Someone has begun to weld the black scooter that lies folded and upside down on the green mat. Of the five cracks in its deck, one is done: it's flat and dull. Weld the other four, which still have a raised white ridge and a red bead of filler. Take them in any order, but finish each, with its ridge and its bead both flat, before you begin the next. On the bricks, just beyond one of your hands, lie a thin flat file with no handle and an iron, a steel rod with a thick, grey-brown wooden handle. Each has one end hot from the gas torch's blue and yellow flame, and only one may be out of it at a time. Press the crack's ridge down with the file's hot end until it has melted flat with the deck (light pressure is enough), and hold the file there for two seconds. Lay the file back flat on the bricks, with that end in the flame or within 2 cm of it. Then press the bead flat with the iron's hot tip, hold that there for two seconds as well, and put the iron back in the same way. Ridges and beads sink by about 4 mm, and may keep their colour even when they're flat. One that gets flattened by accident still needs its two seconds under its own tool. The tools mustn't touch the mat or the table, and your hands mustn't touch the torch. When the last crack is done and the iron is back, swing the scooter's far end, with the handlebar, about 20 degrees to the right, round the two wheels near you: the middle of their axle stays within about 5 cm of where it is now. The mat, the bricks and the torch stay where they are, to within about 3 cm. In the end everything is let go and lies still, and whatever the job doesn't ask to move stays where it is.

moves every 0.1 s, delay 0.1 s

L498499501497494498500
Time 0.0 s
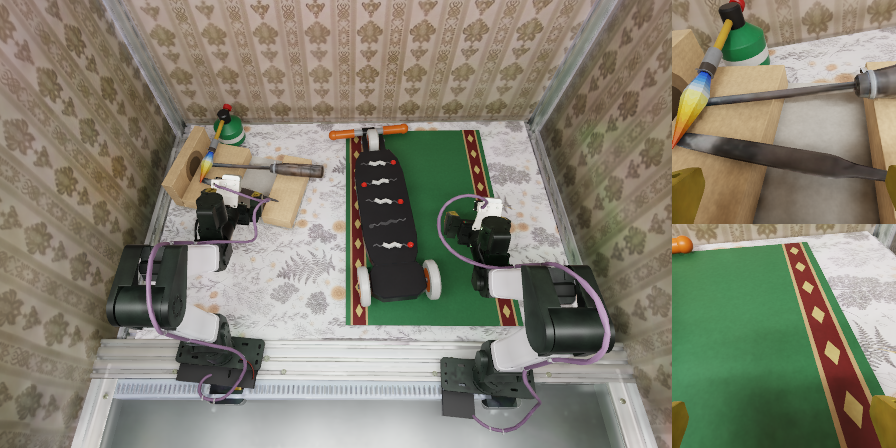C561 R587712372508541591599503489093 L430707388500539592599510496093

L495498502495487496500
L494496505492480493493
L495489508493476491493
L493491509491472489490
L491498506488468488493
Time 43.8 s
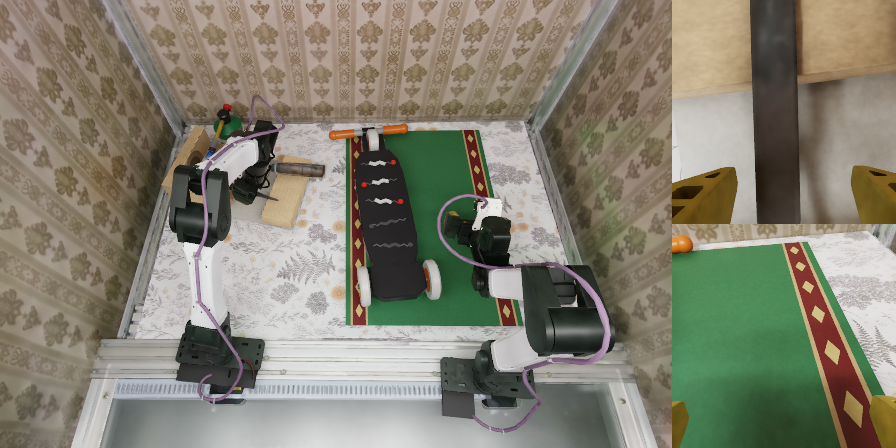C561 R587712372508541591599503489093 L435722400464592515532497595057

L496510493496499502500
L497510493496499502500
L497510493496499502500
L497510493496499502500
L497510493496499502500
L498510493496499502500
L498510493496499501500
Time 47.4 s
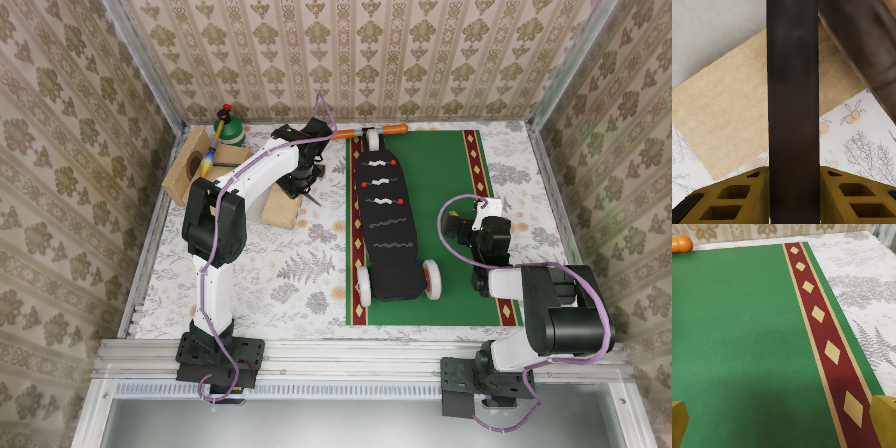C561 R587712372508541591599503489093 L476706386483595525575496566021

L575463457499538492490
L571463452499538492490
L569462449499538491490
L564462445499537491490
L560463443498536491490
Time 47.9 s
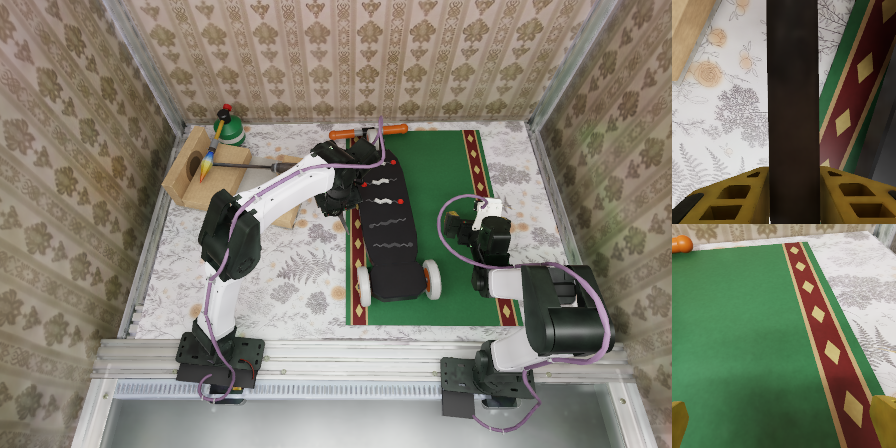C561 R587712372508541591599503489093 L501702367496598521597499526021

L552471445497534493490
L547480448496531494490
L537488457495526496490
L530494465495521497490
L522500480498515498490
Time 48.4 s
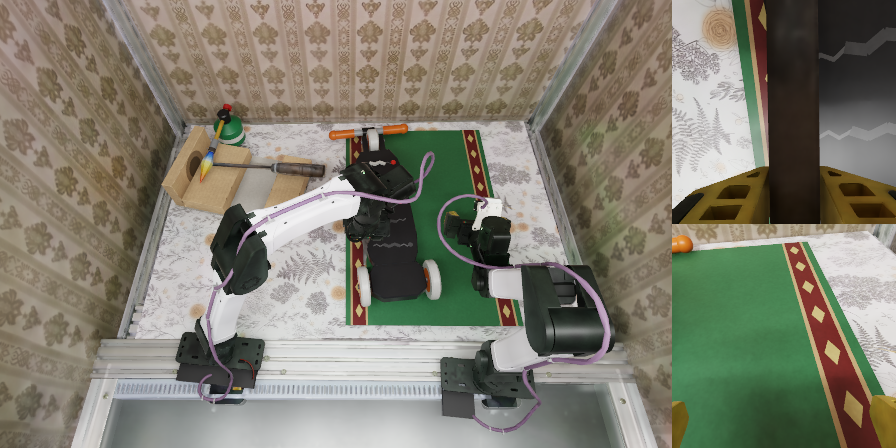C561 R587712372508541591599503489093 L515699349502599515600499493021

L516508491500510499490
L512506497501507499490
L511503498501505498490
L511501499501504497490
L511500499501504497490
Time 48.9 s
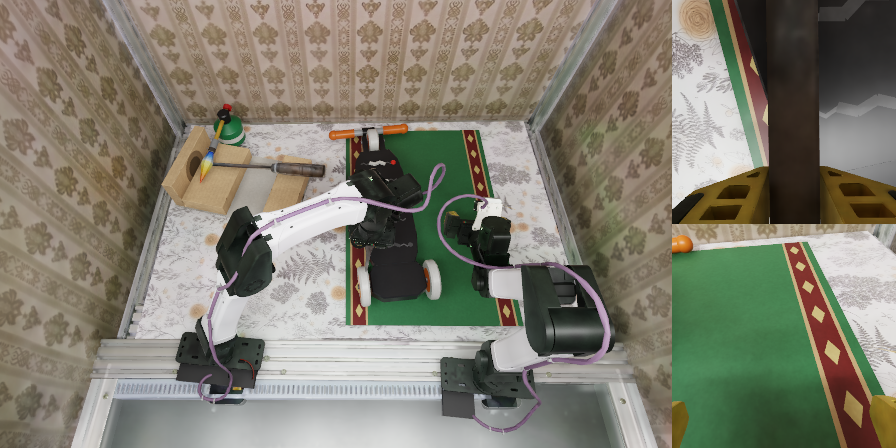C561 R587712372508541591599503489093 L516701346501599513599501485021

L511500499501504497490
L511500499501504497490
L510499499501503496490
L509498500501502496490
L507498500501501497490
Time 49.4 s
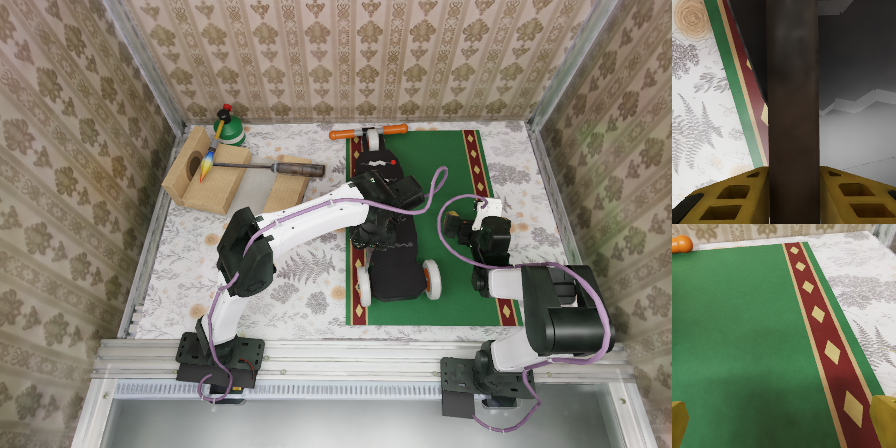C561 R587712372508541591599503489093 L518701345502599513598501482021

L505499500
L503499499
hold
hold
hold
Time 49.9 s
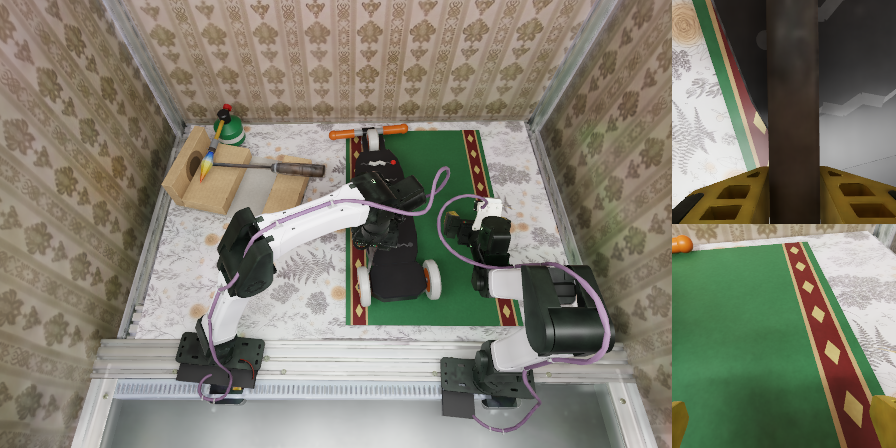C561 R587712372508541591599503489093 L519701346503599514598499482021

hold
L499502501
L499505503499499501490
L499509504
L499512505499499503490
L499515505498499504490
L499516504498499504490
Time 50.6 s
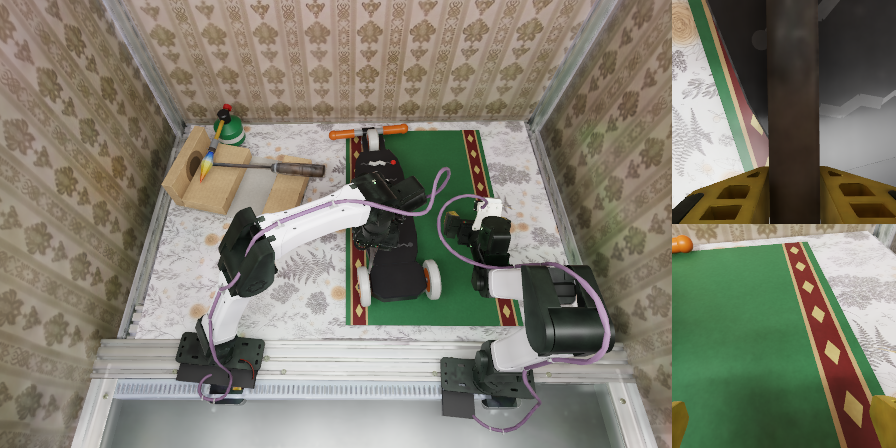C561 R587712372508541591599503489093 L519702346503599513598500482021

L500512502499500503490
L501507501499500502490
L501505501
L500505502
L500504503
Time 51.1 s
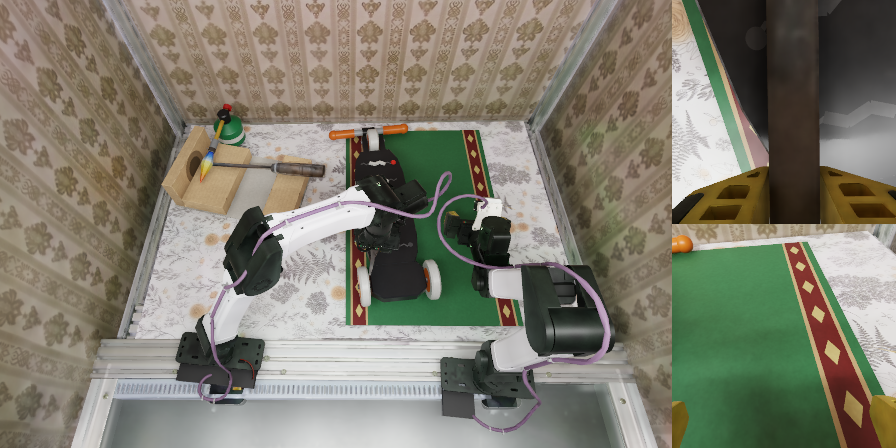C561 R587712372508541591599503489093 L520706346501599512598501482021

L499504503
L499504503
L499504503
L499504502
L498504500
L498503499
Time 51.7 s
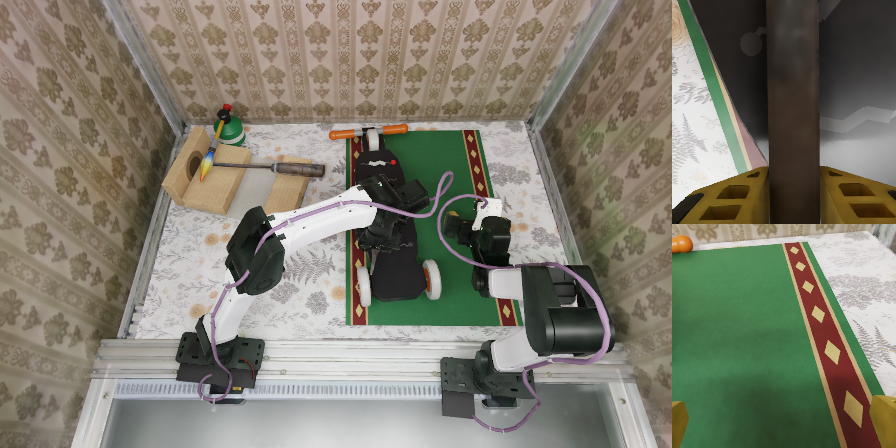C561 R587712372508541591599503489093 L521706346501599513598501482021

L497503499
L497503499
L497502498
L497502499
L497502498
L497502499
L497501499
L497500499
L497500499
L498500499
L498500499
L498500499
L498500499
L498500499
L498500499
L498500499
L498500499
L498501499
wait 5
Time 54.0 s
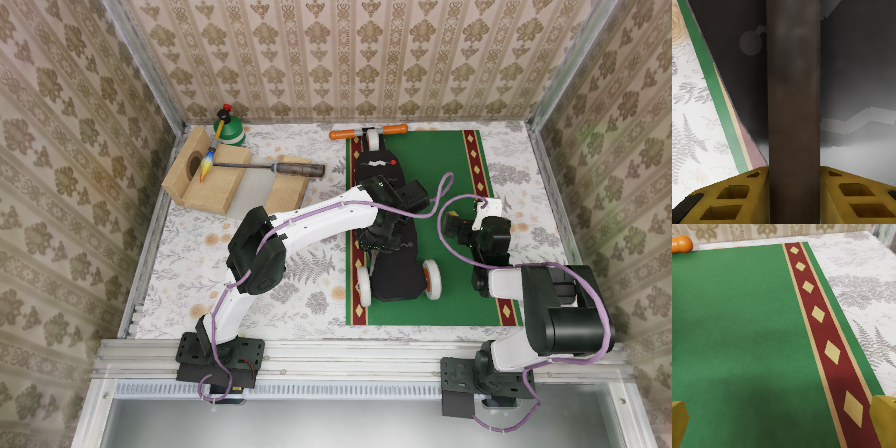C561 R587712372508541591599503489093 L520707346500599512598502481021

hold
hold
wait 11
L500484501502499496490
L499470502504498492490
L494461511507493490490
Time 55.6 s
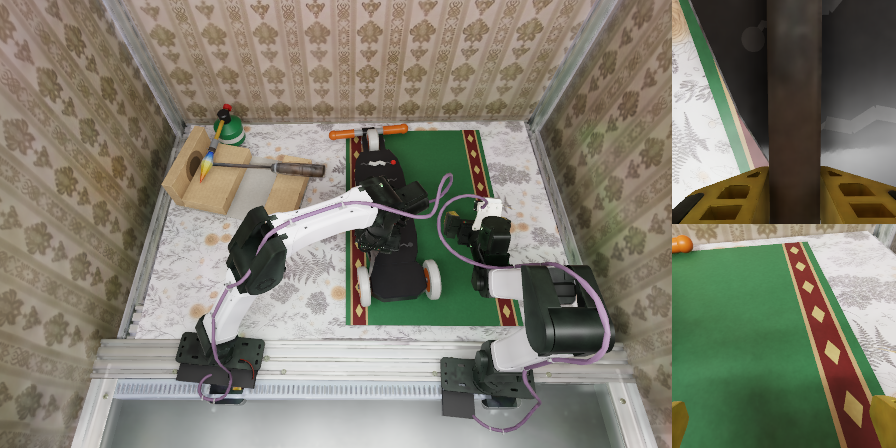C561 R587712372508541591599503489093 L520707346499599511598503481021

L491452521511488487490
L487450544517480485490
L481453561521475485490
L471463576524469488490
L463472584525466490490
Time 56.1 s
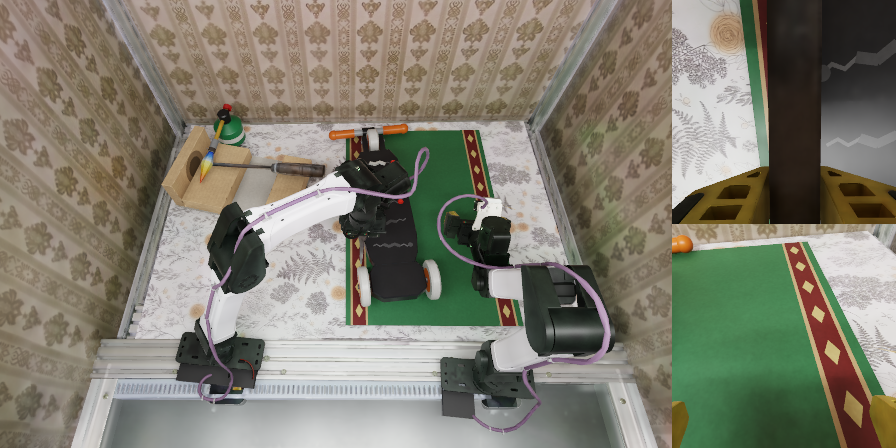C561 R587712372508541591599503489093 L509699357501598518600498504021

L457478582524464491490
L452480578523463492490
L448479572522463492490
L445478569523463493490
L440479564523463495490
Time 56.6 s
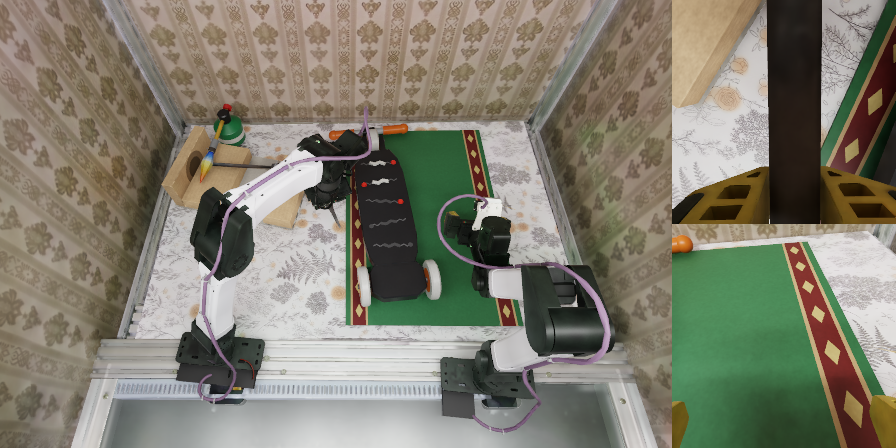C561 R587712372508541591599503489093 L488702378491596525589497545021

L436480561523463496490
L432481556523464497490
L429483552523464499490
L430490546521466501490
L432496542519468503490
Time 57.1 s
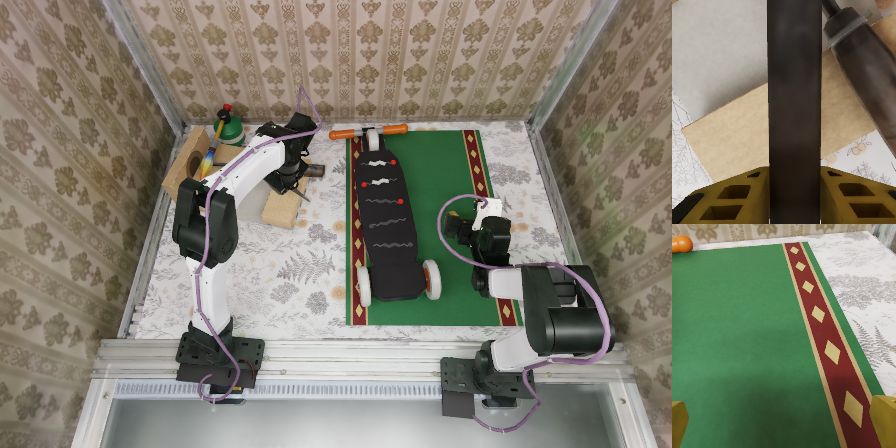C561 R587712372508541591599503489093 L457706394477594526556491582021

L439502535516473504490
L443509531513476506490
L455518526509482507490
L464523522506487508490
L475521519505491507490
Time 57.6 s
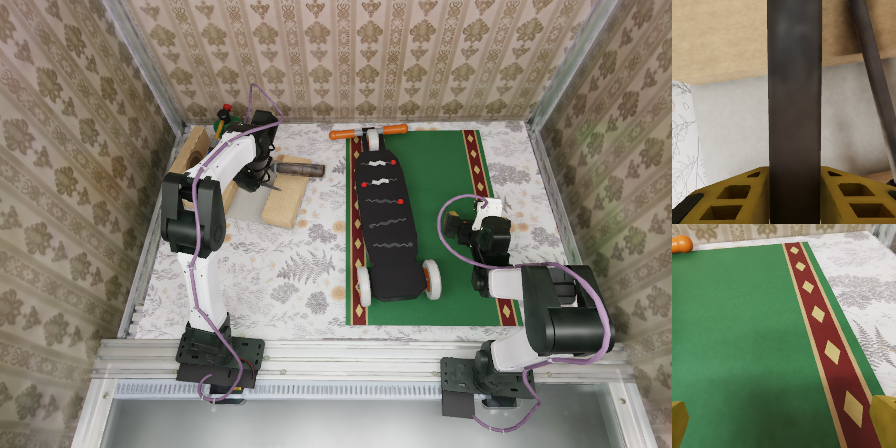C561 R587712372508541591599503489093 L436713399467592519531492595021

L482517518505494507490
L493514509501498503490
L502514500496501499490
L503508501497502499490
L502504503
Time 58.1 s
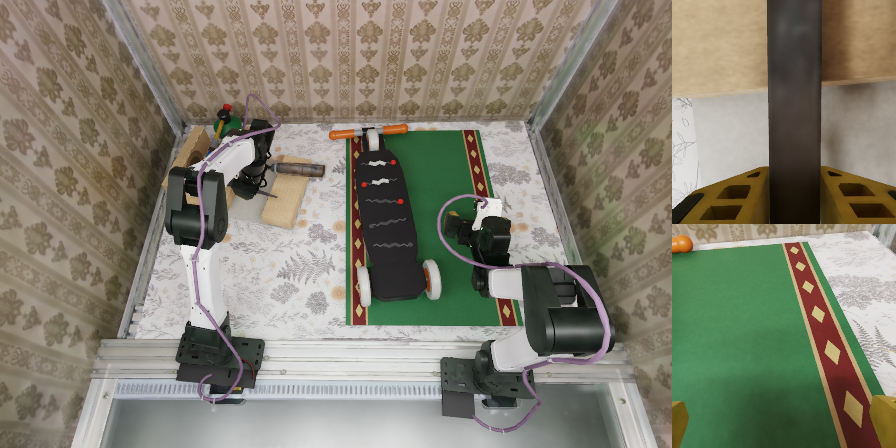C561 R587712372508541591599503489093 L434721397467594511528499596021

L500500507
L499497509503501502490
L499497510504501502490
L499497510504501502490
L499496510504501502490
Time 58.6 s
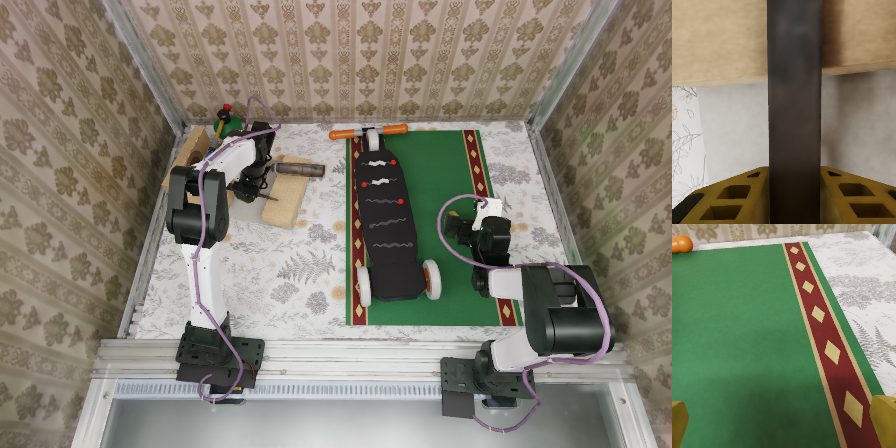C561 R587712372508541591599503489093 L434722396467594509529501596021

L499496510504501502490
L499495510504500502490
L499495509504500502490
L499496506503500501490
L499499503
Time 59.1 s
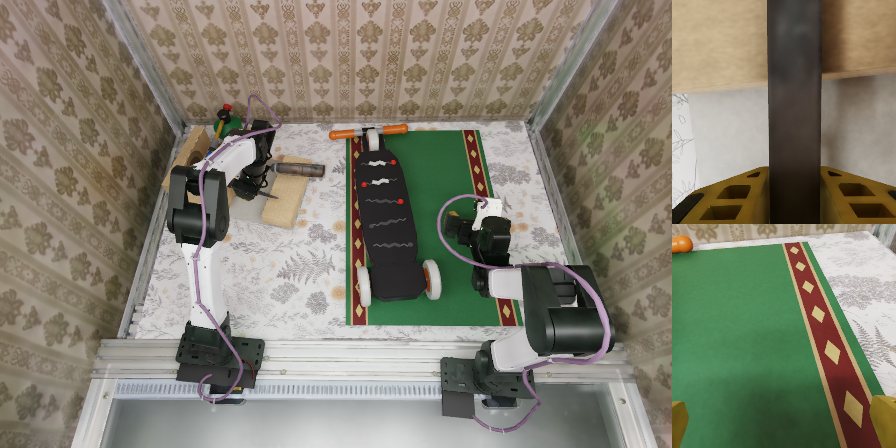C561 R587712372508541591599503489093 L434721398466593512529498596021

hold
hold
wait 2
L500511496497500501490
L499521494494500501490
L499526493493500501490
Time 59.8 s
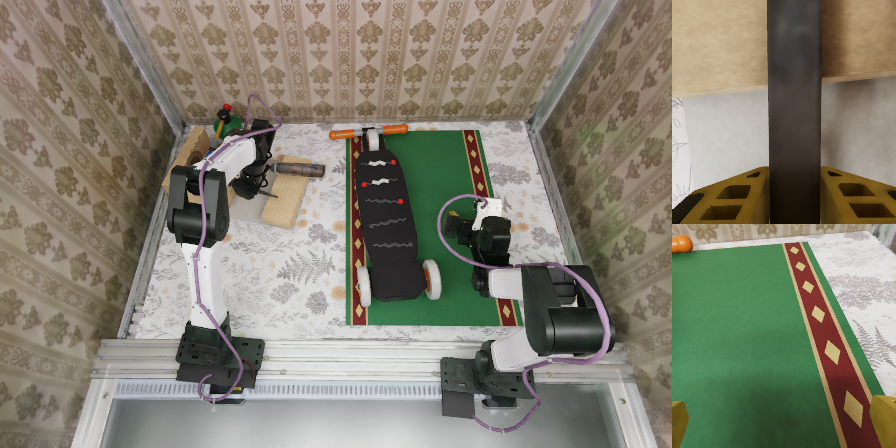C561 R587712372508541591599503489093 L434722399466593512529498596021

L499525492493500501490
L500515494495500501490
L500515494495500500490
L500508495497500500507
L500501497499500500500
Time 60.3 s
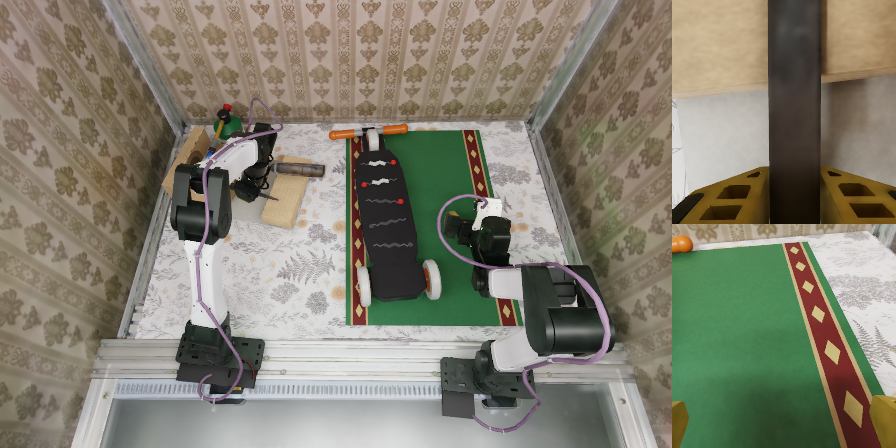C561 R587712372508541591599503489093 L434725399465593510530501595021

L500501496499499500534
L500501496499499500534
L501502496499500499520
L501502496
L502502496
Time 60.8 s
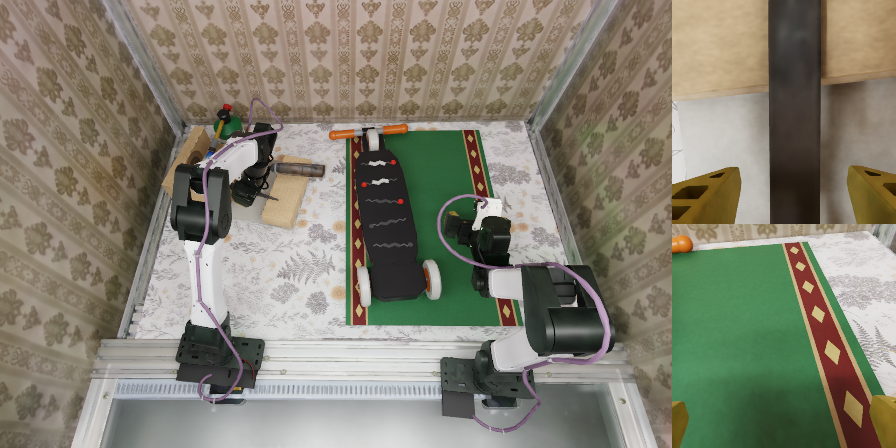C561 R587712372508541591599503489093 L434725399464593510530501595054

L502502495
L502489498502500498500
L502477501505500498500
L509462507510500495509
L516449513515500493509
L528445517517499488509
L539447519517498484500
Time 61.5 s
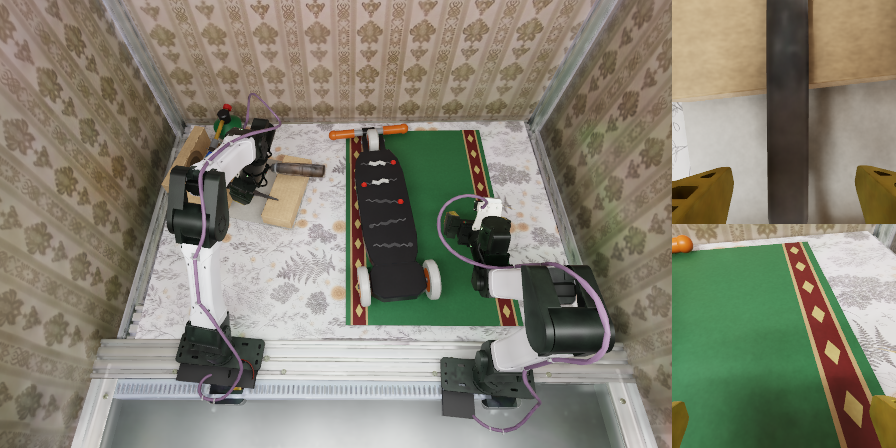C561 R587712372508541591599503489093 L434717401466593518530493595064

L556459521515497479500
L567471520512496476500
L572478517509494476500
L572486516506493476500
L564503510500492479500
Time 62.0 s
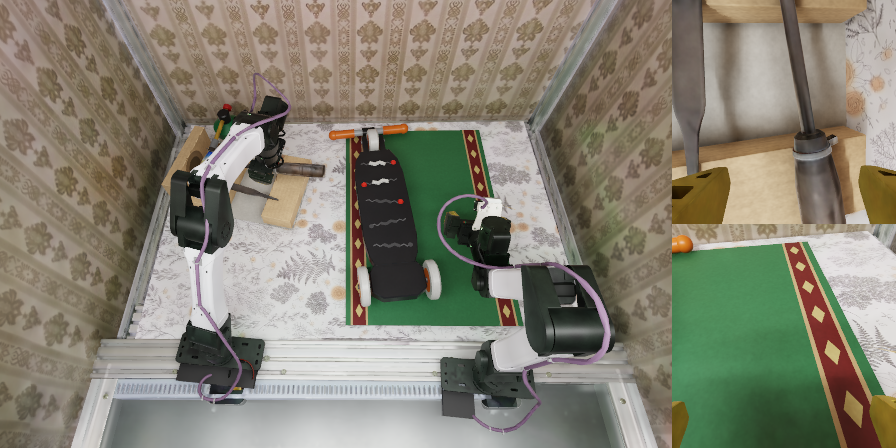C561 R587712372508541591599503489093 L454705410484593534524470592065

L555518505496493482500
L540528500493494487500
L531530499492495491500
L521527500493496494494
L515524500493498495494
